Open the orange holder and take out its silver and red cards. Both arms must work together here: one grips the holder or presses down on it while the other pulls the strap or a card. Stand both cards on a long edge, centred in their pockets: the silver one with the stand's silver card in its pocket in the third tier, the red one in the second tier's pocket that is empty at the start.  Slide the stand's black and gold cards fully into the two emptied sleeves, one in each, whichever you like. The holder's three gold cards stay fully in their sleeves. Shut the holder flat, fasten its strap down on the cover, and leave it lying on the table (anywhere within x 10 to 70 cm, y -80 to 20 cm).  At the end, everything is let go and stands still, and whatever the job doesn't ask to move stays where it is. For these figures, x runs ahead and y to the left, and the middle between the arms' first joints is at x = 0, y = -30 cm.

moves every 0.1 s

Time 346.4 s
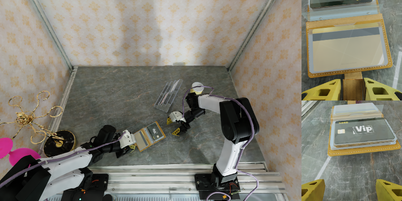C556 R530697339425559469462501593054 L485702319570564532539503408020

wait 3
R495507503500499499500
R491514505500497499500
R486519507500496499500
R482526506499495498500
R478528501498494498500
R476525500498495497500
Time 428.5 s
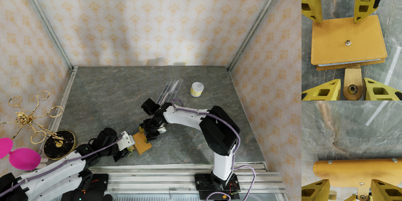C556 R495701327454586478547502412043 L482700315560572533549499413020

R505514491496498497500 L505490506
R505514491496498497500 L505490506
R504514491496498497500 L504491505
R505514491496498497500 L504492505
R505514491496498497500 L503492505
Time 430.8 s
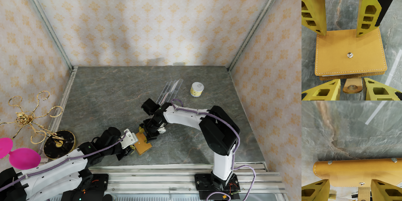C556 R495701326454586477547502412043 L485698317558573536553500415021

R505514491497498497500 L509498509503497497500
R505514491497498497500 L509499509503497497500
R505514491497498497500 L509501509503497498500
R505514491497498497500 L508501508503497498500
R505514491497498497500 L507503508503497499500
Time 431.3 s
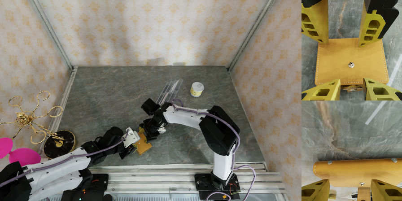C556 R495701326454586477547502412043 L488697319559571539556499417021

R505514491497498497500 L507505507503497499500
R505514491497498497500 L505505507503497499500
R505514491497498497500 L505506506503497499500
R505514491497498497500 L504508505503497499500
R505514491497498497500 L503508505503497499500
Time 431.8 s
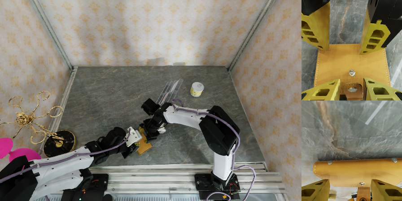C556 R495701326454586477547502412043 L490698320558570541558499419021

R505514491497498497500 L501507503503498499500
R505514491497498497500 L499506502
R505514491497498497500 L499506502
R505514491497498497500 L499506501
R505514491497498497500 L499506501
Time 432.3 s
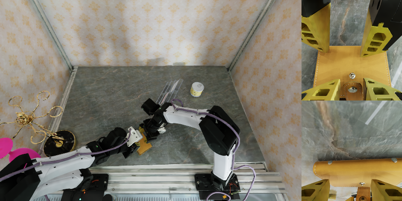C556 R495701326454586477547502412043 L490698321558569542559500419021

R505514491497498497500 L498505501
R505514491497498497500 L498505501
R505514491497498497500 L498505501
R505514491497498497500 L497505500
R505514491497498497500 L497505500
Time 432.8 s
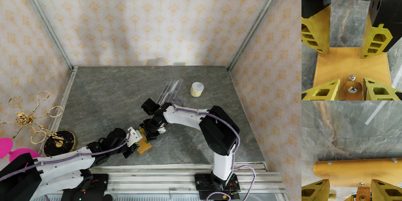C556 R495701326454586477547502412043 L491698321560568544559500419021

R505514491497498497500 L497505500
R505514491497498497500 L497504500
R505514491497498497500 L496504500
R505514491497498497500 L496504499
R505514491497498497500 L496504499
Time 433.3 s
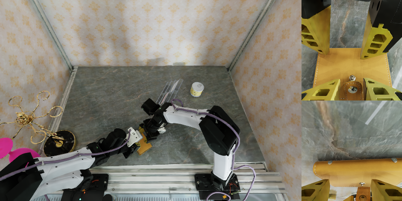C556 R495701326454586477547502412043 L491698321560567544559500419021

R505514491497498497500 L497506500
R505514491497498497500 L498508501
R505514491497498497500 L499510501
R505514491497498497500 L498511501
R505514491497498497500 L497510499499500503500
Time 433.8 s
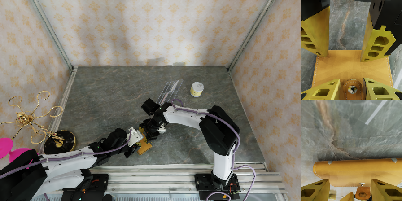C556 R495701326454586477547502412043 L492699322560566544559500419021

R505514491497498497500 L495508499499500503500
R505514491497498497500 L495508498498500503500
R505514491497498497500 L495507498498500503500
R505514491497498497500 L495507497498500503500
R505514491497498497500 L495507497498500503500
R505514491497498497500 L495507497498500503500
R505514491497498497500 L495507497498500503500
R505514491497498497500 L495507497498500503500
R505514491497498497500 L495507497498500503500
R505514491497498497500 L495507497498500503500
R505514491497498497500 L496506497498500503500
R505514491497498497500 L496506497498500503500
R505514491497498497500 L496506497498500503500
R505514491497498497500 L496506497498500503500
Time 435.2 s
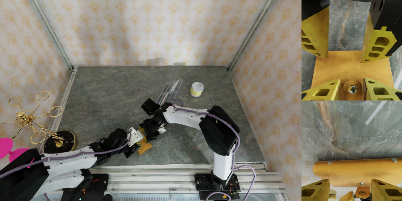C556 R495701326454586477547502412043 L492700322561566545559500419021

R505514491497498497500 L496506497498500503514
R505514491497498497500 L496506497498500503511
R505514491497498497500 L497505496498500502505
R505514491497498497500 L502500495
R505514491497498497500 L502501496
R505514491497498497500 L502500496
R505514491497498497500 L502501496
R505514491497498497500 L502500496
R505514491497498497500 L502501496
R505514491497498497500 L501500497
R505514491497498497500 L501500498
R505514491497498497500 L501501498
R505514491497498497500 L501500498
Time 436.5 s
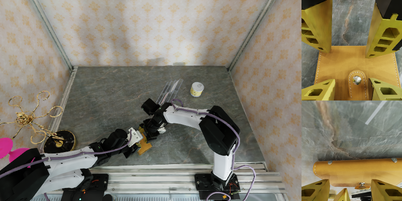C556 R495701326454586477547502412043 L490701322557568546560503420032

R505514491497498497500
R505514491497498497500 L500500498
R505514491497498497500
R505514491497498497500
R505514491497498497500
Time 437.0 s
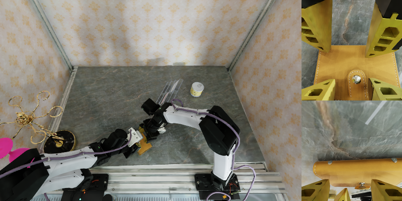C556 R495701326454586477547502412043 L490701322557568545560502420032

R505514491497498497500
R505514491497498497500
R504509493498498498500
R503505496498499498500
R501501498499500499500
R500497500500500500500
R500490500 L500496500
R500482500 L500492499
R500475500 L499488499
R500468500 L500485501
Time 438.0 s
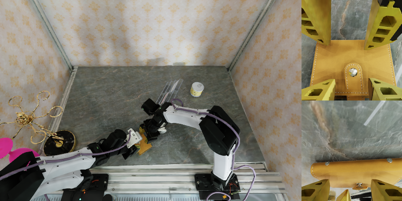C556 R496701326455586476547500412043 L489701320557570543559501420032

R505456506 L502482505
R509445513502500504500 L505478507503499498500
R511441517503499505500 L507477509504499497500
R519440521504499506500 L509477511505499496500
R525441523504499507500 L510477512505499495500
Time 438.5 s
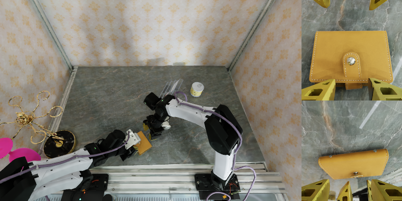C556 R502694329461588473547494412043 L487701318555573540559500419032

R526446520503498507500 L511477513506499495500
R528448520503497507500 L513477514503500499468
R529450519503496508500 L515477515500500503468
R528452517503496508500 L515479515499500506485
R526454515503497508500 L511485513498499508500
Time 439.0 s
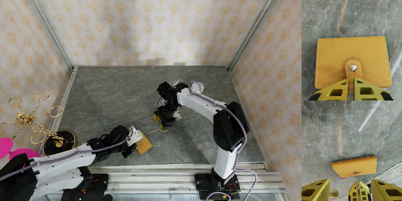C556 R516687337463589472546491412043 L489698319552577537559499419000

R522456512504496509500 L508489510498499508500
R518459510504496509500 L507490510499499508500
R514461509504497509500 L507489511500499506500
R510462509504498509500 L508489512501499505500
R505465507504498509500 L508488512503499503500
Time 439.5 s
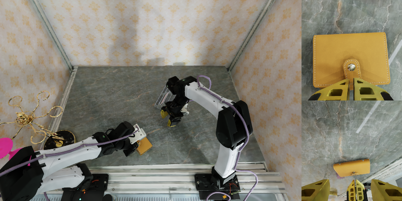C556 R525683341464588471548491413043 L489699319544585529559498419000

R501468505504499508500 L510488513500499507500
R497470503504499508500 L511488514497500512500
R495471503504500508500 L513488516495500516500
R495471504504500509500 L509491514494499518500
R495471505504500509500 L504495510493499520500
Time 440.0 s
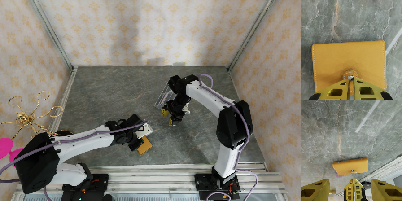C556 R525681341463588470549491413043 L493697322531593519558497418000

R495474504504500508500 L501497508492499521500
R497480501503500506500 L500498508492500522500
R498488499502500503500 L500498508492500522500
R499495500 L498498506495500517500
L495498504499500511500
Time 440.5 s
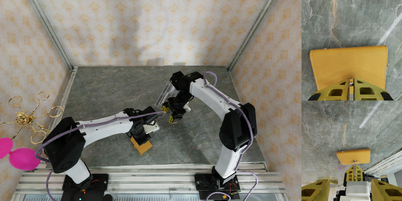C556 R524675342457586473550497413043 L495698323511599505558497419000

R500501501 L493497503501500507500
R500502501 L497497505503500505500
R500502501 L500496507504500504500
R500502501 L502496509505500503500
R500502501 L503496508504500502500
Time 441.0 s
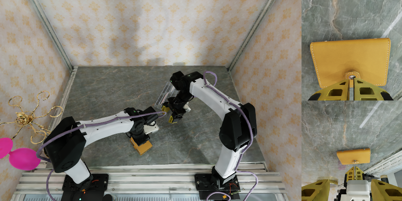C556 R524675342457586473550497413043 L494697323507600505558500418000

R500502501 L502498507503500502500
R500502501 L500500504
R500502501
R500502501
R500502501
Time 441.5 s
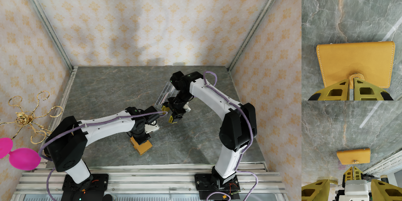C556 R524675342457586473550497413043 L494697324505600507558503419000

R500502501
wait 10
L501504496
L501506493
L500507493
L499509495
L497512497
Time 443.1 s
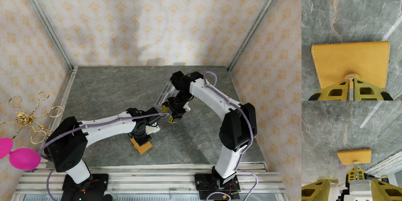C556 R524675342457586473550498413043 L495697323505600506558502418000

L497513498
L497514498
L499514499
L499514499
L499512499
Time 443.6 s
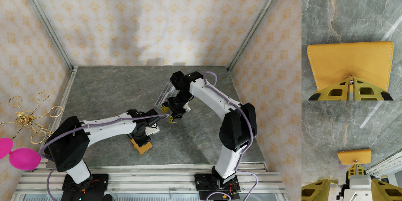C556 R524675342457586473550498413043 L494700322504600506558502418000

L498510499
L498508499
L498508498
L498508498
L497508498
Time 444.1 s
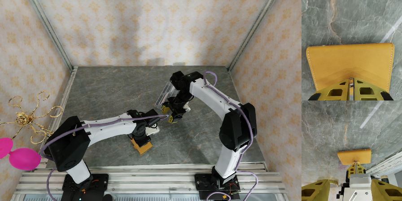C556 R524675342457586473550498413043 L495700323505600506558502418000

L497507498
L497507498
L496507497
L496510497
L496512496
L495515496
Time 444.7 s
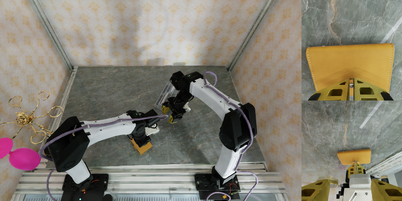C556 R524675342457586473550497413043 L495700323506600507558502418000

L495518496
L496521496
L496523496
L496526496
L496525496
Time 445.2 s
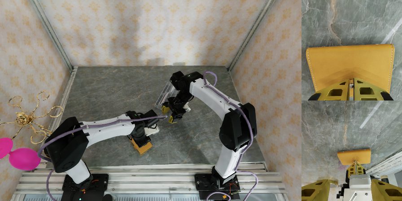C556 R524675342457586473550497413043 L495701323507599508558503419000

L496527496
L496529496498500502500
L496530497498500502500
L500500500500500500500
L500500500
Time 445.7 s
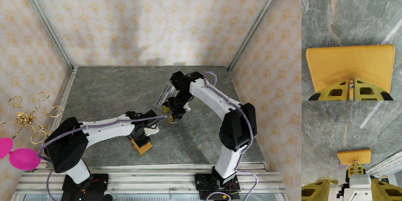C556 R524675342457586473550497413043 L495701323507599508558503419000

L498501499
L498501499
L498500499
L499499499
L499498499
L499497499
L498496499
L498496499
L498496499
L498496499
L499496499
L498496499
L498496499
L498496499
L498496499
L498496499
L498490499
L499485499
L498480499
L499475500
L494471497505500492540
L488468492509500485540
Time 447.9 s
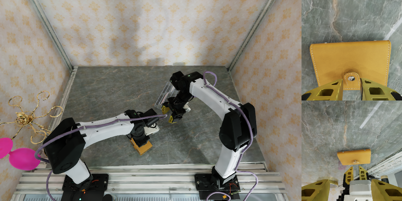C556 R524675342458586473550497413043 L493697322508599509558503419026

L482467488513500480525
L483468490514501477500
L488471493515501476500
L491473495515501475500
L497479499511502481500
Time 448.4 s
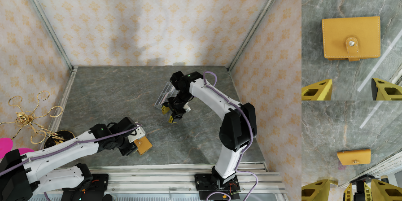C556 R524675342458586473550497413043 L483688314530592525560502420039

L504484504508502487500
L510489507505503492500
L508493506503503494500
L507494504503503495500
L506495504502502496500
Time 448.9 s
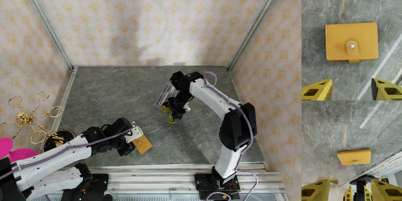C556 R524675342458586473550497413043 L484686315536589528559502419039

L505495503502502496500
L504496503502501497500
L502497502
L501497501
L500498500
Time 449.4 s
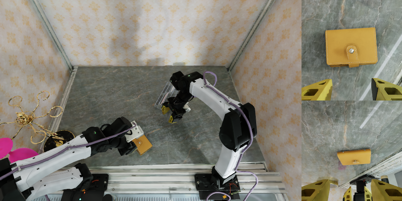C556 R524675342458586473550497413043 L485685316539588529558501418039

hold
hold
hold
hold
hold
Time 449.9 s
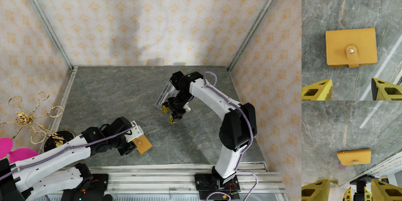C556 R524675342458586473550497413043 L485684316539587529558501418039

hold
hold
hold
hold
hold
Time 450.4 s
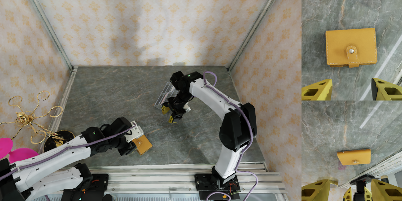C556 R524675342458586473550497413043 L485684316539587529558501418039

hold
hold
hold
hold
hold
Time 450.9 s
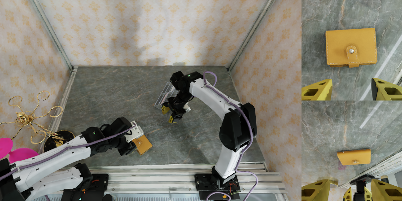C556 R524675342458586473550497413043 L485684316539587529558501418039

done
